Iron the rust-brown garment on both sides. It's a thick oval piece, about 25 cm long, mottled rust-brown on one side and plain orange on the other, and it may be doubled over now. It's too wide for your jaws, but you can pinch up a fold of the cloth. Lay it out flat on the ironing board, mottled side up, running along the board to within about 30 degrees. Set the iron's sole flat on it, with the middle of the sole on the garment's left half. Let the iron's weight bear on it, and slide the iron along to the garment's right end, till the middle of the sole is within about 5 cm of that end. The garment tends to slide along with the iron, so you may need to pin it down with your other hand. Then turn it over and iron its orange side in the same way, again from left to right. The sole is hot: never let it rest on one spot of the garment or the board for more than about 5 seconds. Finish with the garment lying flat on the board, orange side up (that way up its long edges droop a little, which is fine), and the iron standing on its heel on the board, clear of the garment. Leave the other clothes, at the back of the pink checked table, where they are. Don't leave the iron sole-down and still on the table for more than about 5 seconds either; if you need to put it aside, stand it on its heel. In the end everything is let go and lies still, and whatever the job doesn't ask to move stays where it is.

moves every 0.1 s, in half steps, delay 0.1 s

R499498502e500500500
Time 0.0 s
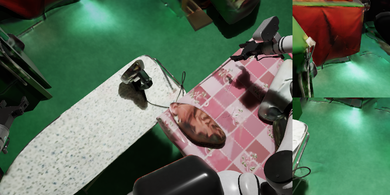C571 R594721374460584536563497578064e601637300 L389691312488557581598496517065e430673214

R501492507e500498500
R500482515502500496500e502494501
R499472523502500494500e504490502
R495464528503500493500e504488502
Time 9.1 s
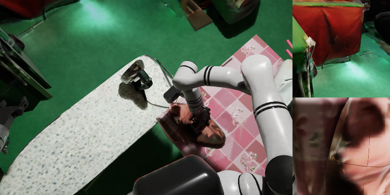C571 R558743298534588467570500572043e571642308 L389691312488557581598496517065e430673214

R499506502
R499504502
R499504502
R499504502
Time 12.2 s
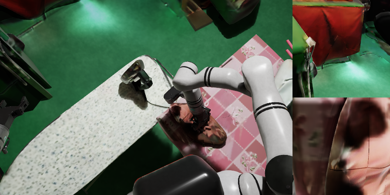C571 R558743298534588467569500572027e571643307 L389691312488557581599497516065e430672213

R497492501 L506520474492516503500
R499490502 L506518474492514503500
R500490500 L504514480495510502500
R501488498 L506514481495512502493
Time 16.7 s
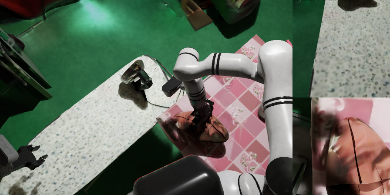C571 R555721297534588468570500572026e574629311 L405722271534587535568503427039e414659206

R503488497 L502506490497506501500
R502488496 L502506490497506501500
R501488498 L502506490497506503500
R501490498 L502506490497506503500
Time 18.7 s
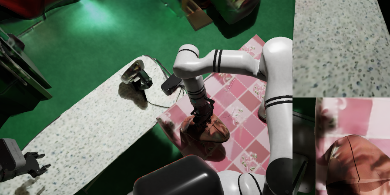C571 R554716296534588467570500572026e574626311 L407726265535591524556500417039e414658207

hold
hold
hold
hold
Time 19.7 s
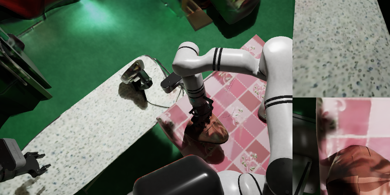C571 R552714296532588465575500567026e574625311 L407726265535591524556500417039e414658207

R486490498500512500490
R486490498500512500490
R479486498500516500490
R475482498500518500490
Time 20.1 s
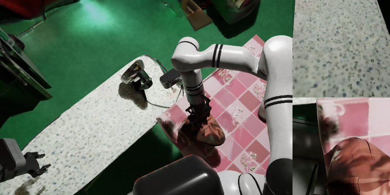C571 R549711295528588461581500559026e573624311 L407726265535591524556500417039e414658207

R477482499500520500490
R475486498500520500490
R472488499500520500490
R470488498500522500490
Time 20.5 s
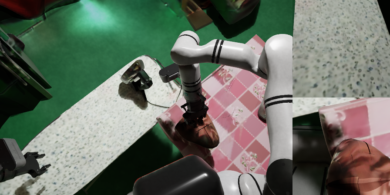C571 R543708295522588457590499545026e572623311 L407726265535591524556500417039e414658207

R476492496500518500490
R475496498500518500490
R471498503502520501490
R466500503501522503490
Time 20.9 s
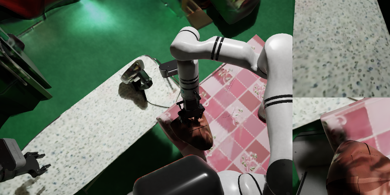C571 R539706294517588455594499533026e572623311 L407726265535591524556500417039e414658207

R474500500499516502490
R476502501500518500490
R471504501500520500490
R467504501499522502490
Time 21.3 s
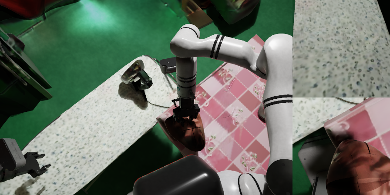C571 R534706295511588454598499520025e571623311 L407726265535591524556500417039e414658207

R474502500499518502490
R474502500500518500490
R471502501500520500490
R467502501499522502490
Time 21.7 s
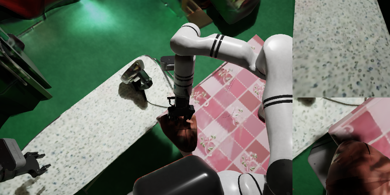C571 R528706295504588453600498506025e571623311 L407726265535591524556500417039e414658207

R473502502499516502490
R476504501500516500490
R471504501500520500490
R467502501502522501490
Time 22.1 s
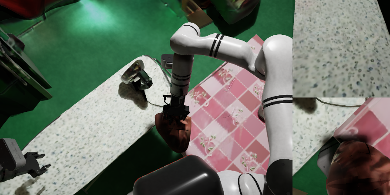C571 R523707295498588453600498492025e571624311 L407726265535591524556500417039e414658207

R474502500500518500490
R476502501499516502490
R472502504499520502490
R467502501499522502490
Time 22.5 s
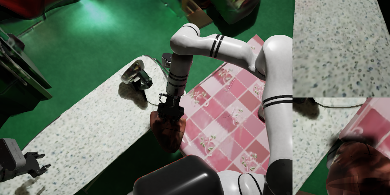C571 R518707296491588454598499478025e571624311 L407726265535591524556500417039e414658207

R476502501500518500490
R476502501502518501490
R471502501502520501490
R470502505501522503490
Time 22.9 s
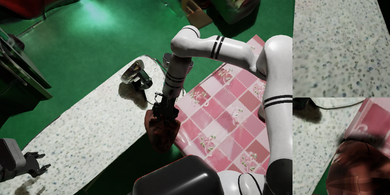C571 R512707296485588456593498464025e572624311 L407726265535591524556500417039e414658207

R476502505499516502490
R477504503500516500490
R471504503500520500490
R468506499501518503490
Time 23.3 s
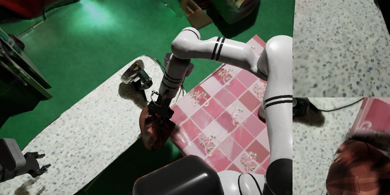C571 R507707297478588458587499452025e573625311 L407726265535591524556500417039e414658207

R473506502502516501490
R476510501502516501490
R471510501502518501490
R470510500501518503490
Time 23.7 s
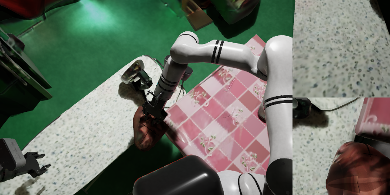C571 R501708297472588462580500440025e573625311 L407726265535591524556500417039e414658207

R471512501501516503490
R482510501500510500490
R481510499500510500490
R474512500502516501490
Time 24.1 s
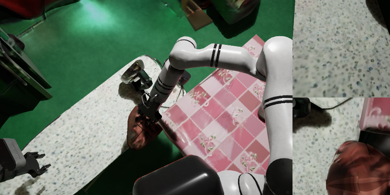C571 R497710297468588465574500432025e572626311 L407726265535591524556500417039e414658207

R470512498501516503490
R472512499501514503490
R476512501501512503490
R475512498502512501490
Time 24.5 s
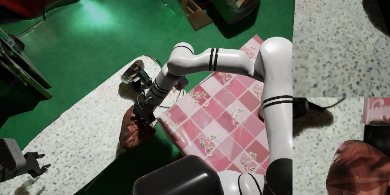C571 R491712297463588470565501424025e571626311 L407726265535591524556500417039e414658207

R472512499502514501490
R468512498503514503490
R470512500503514503490
R472510499501512503490
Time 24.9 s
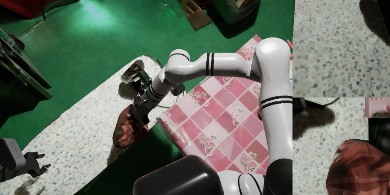C571 R486714297460588475556502417025e570627311 L407726265535591524556500417039e414658207

R472510499501514503490
R472512499503514503490
R470512498504512502490
R468512498502514501490
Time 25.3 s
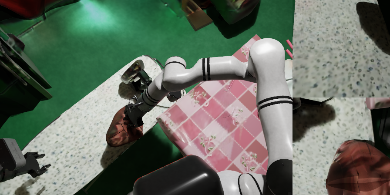C571 R481716298456588480547503412025e567627311 L407726265535591524556500417039e414658207

R471510497501512503490
R473512497503510503490
R473514497503510503490
R469512496501510503490
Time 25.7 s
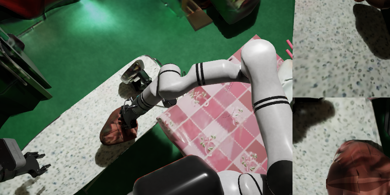C571 R476719298454587486537505407025e563627311 L407726265535591524556500417039e414658207

R469512496501510503490
R468514498503510503490
R473514497502508501490
R474514494
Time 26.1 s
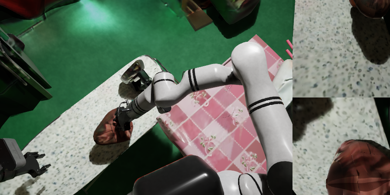C571 R471721297452587490529505404025e558628310 L407726265535591524556500417039e414658207

R474516494502502501490
R475520492
R475520492
R475520492499500502490e483530489
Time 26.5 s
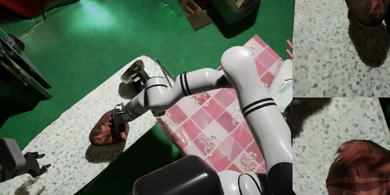C571 R466724297452587492527506404025e554631309 L407726265535591524556500417039e414658207

R475520492e483532489
R480518491
R484520491
R483524495
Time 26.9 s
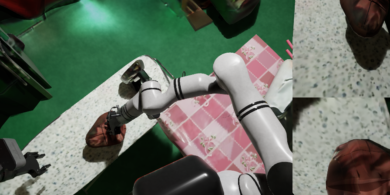C571 R462728295451587491527505404025e550635307 L407726265535591524556500417039e414658207

R483526495
R484526491
R482526490
R484522491
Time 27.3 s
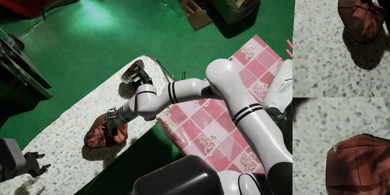C571 R459732295451587492527506404025e547639304 L407726265535591524556500417039e414658207

R484524491
R484526491
R486528492
R487526490
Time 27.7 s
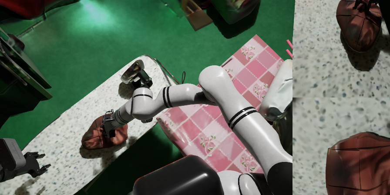C571 R456737294451587492527506404025e544643302 L407726265535591524556500417039e414658207

R488524493
R488518493
R492516494
R493516495
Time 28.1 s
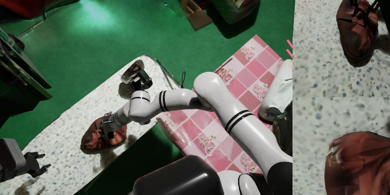C571 R454742293451587492527506404025e541646299 L407726265535591524556500417039e414658207

R493518497
R493516497
R493516495
R495514496
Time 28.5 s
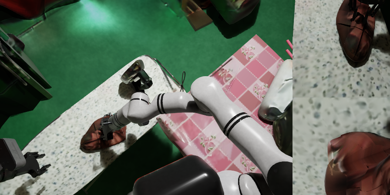C571 R453745293451587492527506404025e540648297 L407726265535591524556500417039e414658207

R497512497
R497510497
R497512497
R497512497
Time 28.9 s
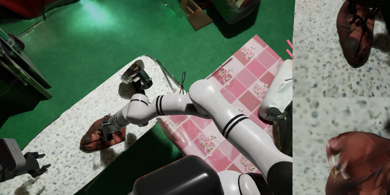C571 R452747293451587492527506404025e539650295 L407726265535591524556500417039e414658207

R499512497
R499512497
R499512497
R500512496
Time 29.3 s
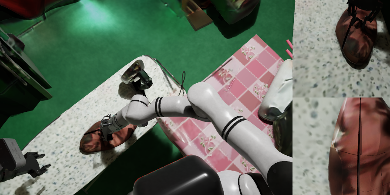C571 R452749293451587492527506404025e538651294 L407726265535591524556500417039e414658207

R500512496
R500512496
R500512496
R500508496
